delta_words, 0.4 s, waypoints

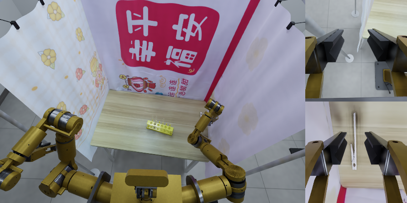R 475 1275 625, 3 98 21, -100 1 10, 30. L -554 944 315, 1 84 54, 100 -1 -1, 39. Camera 1358, 2 83 55, 100 -2 0

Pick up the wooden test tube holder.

R right 5 down 65 near 9 ccw 1 tipright 1 close 1 L right 0 close 1
